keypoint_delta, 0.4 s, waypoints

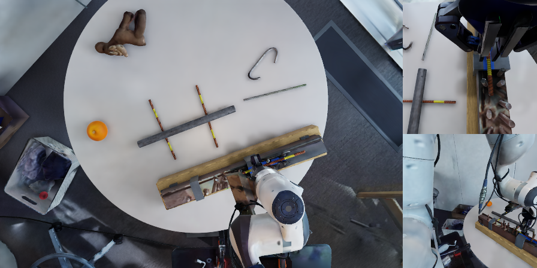R 168 941 -239, -2 100 -1, 33 0 -94, 21. Camera 1100, -1 99 -13, 100 1 0

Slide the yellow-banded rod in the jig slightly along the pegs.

R499512494506499498504499507
